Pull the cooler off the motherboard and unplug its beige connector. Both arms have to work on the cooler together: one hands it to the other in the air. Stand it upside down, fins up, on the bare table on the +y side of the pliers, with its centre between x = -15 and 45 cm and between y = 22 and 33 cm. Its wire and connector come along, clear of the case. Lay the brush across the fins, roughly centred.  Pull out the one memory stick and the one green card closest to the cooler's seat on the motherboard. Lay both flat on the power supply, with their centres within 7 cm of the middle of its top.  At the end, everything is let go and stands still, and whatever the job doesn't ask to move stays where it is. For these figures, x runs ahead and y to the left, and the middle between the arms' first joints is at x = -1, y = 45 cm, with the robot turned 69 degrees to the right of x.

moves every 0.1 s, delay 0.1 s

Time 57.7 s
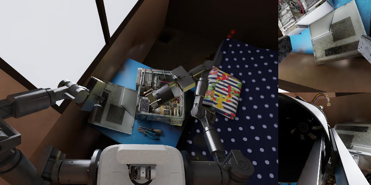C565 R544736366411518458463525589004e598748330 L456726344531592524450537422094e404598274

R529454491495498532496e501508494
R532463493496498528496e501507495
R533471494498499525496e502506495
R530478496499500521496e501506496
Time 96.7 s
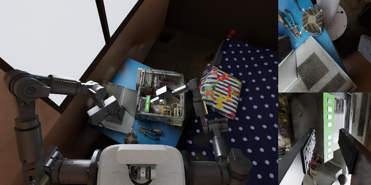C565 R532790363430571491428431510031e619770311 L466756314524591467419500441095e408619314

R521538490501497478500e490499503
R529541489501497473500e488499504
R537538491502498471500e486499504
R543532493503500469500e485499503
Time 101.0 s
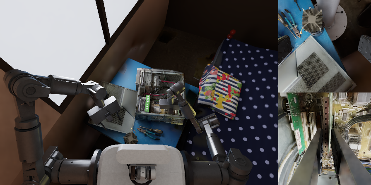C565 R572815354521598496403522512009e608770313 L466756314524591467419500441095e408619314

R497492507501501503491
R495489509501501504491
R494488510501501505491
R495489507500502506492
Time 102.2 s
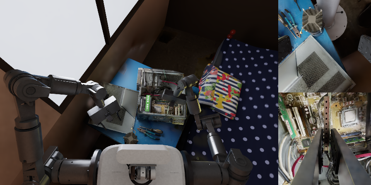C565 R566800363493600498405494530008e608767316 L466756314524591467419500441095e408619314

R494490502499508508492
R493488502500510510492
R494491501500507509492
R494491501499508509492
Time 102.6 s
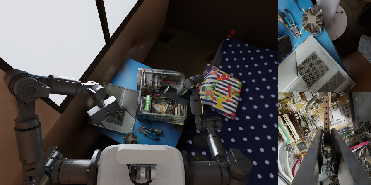C565 R563796364479598499411482542008e608768314 L466756314524591467419500441095e408619314

R493488502499510510492
R495490501500507508492
R494491501500507509492
R493489502500510511492
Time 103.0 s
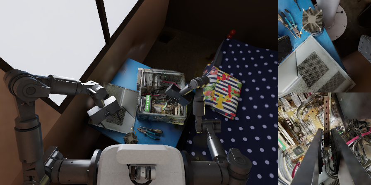C565 R561792365467594502420471553008e607770312 L466756314524591467419500441095e408619314

R495491502500508508492
R497496500490524505492
R499499500480543503492
R499500499478547502492
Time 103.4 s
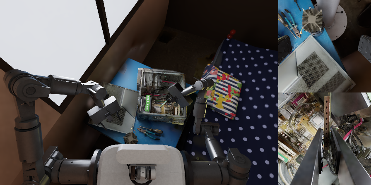C565 R559789366458591506446470578008e603772309 L466756314524591467419500441095e408619314

R499500499478547503492
R498500500478547503492
R498499500478547502492
R498499499478547503492
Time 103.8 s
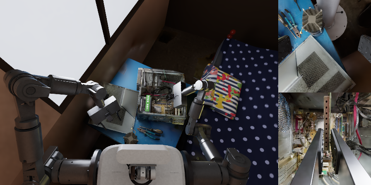C565 R559789366458591505516501599008e591771308 L466756314524591467419500441095e408619314

R498500499478548503492
R499500499478548502492
R499499500478547503492e480493499
R498499500478547503492e483493499
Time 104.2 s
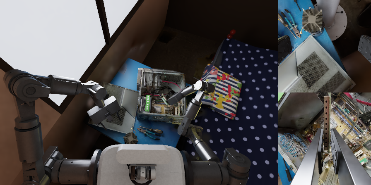C565 R559789365458591505577532555008e579769307 L466756314524591467419500441095e408619314

R499499500478547502492
R499500500488525501492
R499499500498504501492
hold
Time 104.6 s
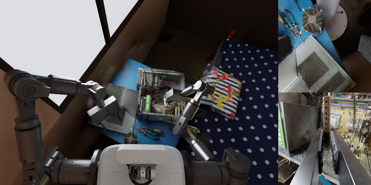C565 R559789365458591504591542502008e572766306 L466756314524591467419500441095e408619314

hold
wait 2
R497500501501500500492e500502498
R491499502503502501492e501505495
R482497503504504503492e502508491
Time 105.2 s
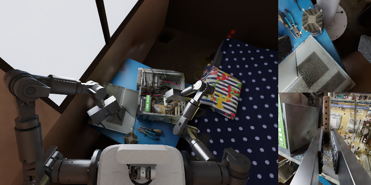C565 R558789365458590506591542502008e572767306 L466756314524591467419500441095e408619314

R472496502504504506492e503511488
R464494499504505508492e504513485
R458491494504505510492e504515482
R454489487502503511492e504515481
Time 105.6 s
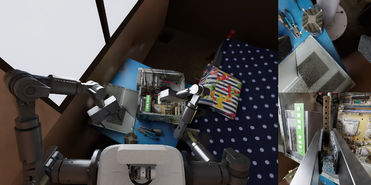C565 R545786366450585515586551498008e573772300 L466756314524591467419500441095e408619314

R453488481500502512492e505514482
R454487477499501513492e505514482
R461488476497500512492e504511484
R470491478497500509492e503508488
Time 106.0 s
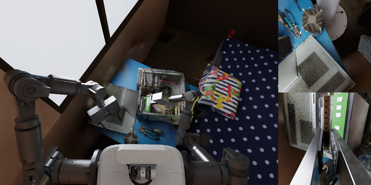C565 R525780359436575517575566494008e575777293 L466756314524591467419500441095e408619314

R482495485498500505492e502505492
R494498494e501502497
hold
hold
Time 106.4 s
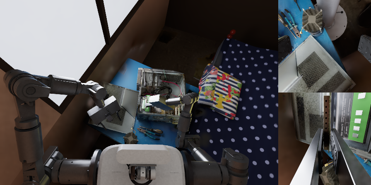C565 R518778354431571515570571493008e576779290 L466756314524591467419500441095e408619314

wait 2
R499505501
R498510502
R498511502
R497511502e514506499
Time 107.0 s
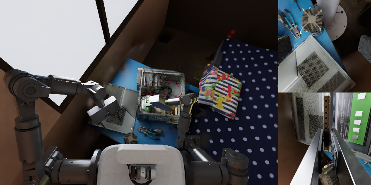C565 R518780354431570516570571493008e576780289 L466756314524591467419500441095e408619314

R496511502e516506500
R497511502
R495510501
R493509500
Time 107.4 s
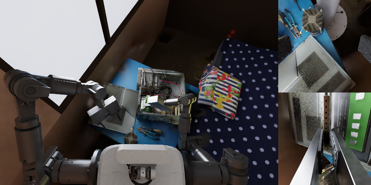C565 R517784355431571516570571492008e580782288 L466756314524591467419500441095e408619314

R494506500e508502500
R496504500e510502502
R499503501500499500514
R500501501500500500513
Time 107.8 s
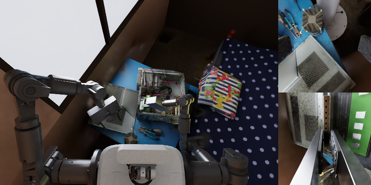C565 R514788355431571515570571493012e582783287 L466756314524591467419500441095e408619314

R500500500500500500505
hold
hold
hold
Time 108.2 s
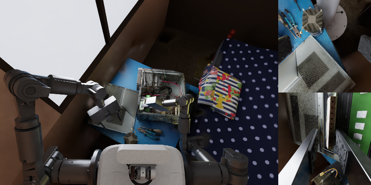C565 R514788355431570515570571492022e583783287 L466756314524591467419500441095e408619314

R506499500
R511499499
R508500499
R507499500
R509497500e512501504
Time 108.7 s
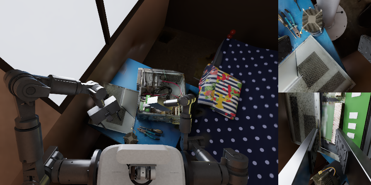C565 R517788355431570515570571492022e584784287 L466756314524591467419500441095e408619314

R508498500e512501504
R506494501
R506489502
R506487503
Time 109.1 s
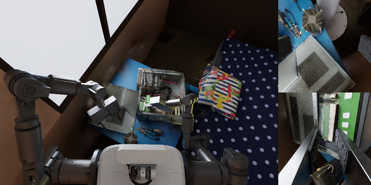C565 R520786355431571515570571493022e588783289 L466756314524591467419500441095e408619314

R505488503
R505487503
R506487503
R503493502
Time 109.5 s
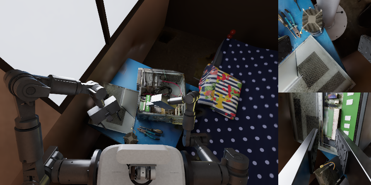C565 R522781356431571514570571493022e588781293 L466756314524591467419500441095e408619314

R501498501
hold
hold
R497502511502501498500e499498504
R490508540508505492500e498492515
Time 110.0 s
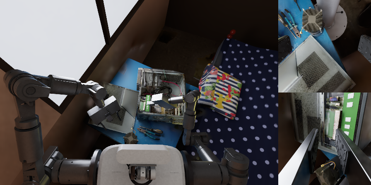C565 R523779356431570515570571493022e588781294 L466756314524591467419500441095e408619314

R487514573516508484500e498484526
R491513593523509479500e498479533
R499505598528508477500e499477533
R504497584526505478500e499479528
